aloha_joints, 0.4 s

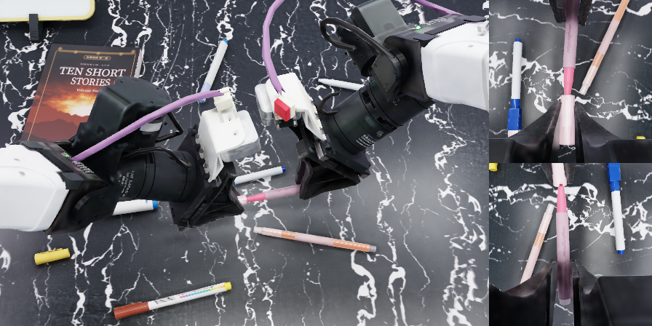R joints 24 98 63 -44 -46 -70, 258 -84 68, -17 70 -69, 98 18 -6, 10. L joints -41 91 40 15 32 18, 241 -2 59, 19 -84 -50, -97 -24 5, 11. Camera -117 -2 701, 54 -2 -84, -2 -100 1
[-0.707, 1.596, 0.690, 0.254, 0.557, 0.317, 0.13, 0.417, 1.711, 1.105, -0.775, -0.802, -1.214, 0.12]

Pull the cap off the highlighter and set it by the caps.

[-0.593, 1.439, 0.585, 0.137, 0.589, 0.360, 0.00, 0.334, 1.649, 1.088, -0.811, -0.698, -1.218, 0.00]
